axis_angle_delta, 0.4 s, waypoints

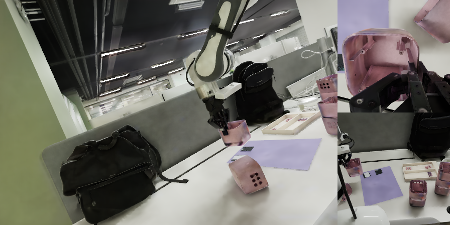R 510 208 189, 0 -7 -100, -32 94 -7, 4. Camera -83 600 399, 95 -30 -7, -31 -88 -36

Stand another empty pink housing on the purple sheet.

position: -3.8 -5.8 2.9; rotation: 0.05 -0.05 -1.00 24.8; gripper: 0.0
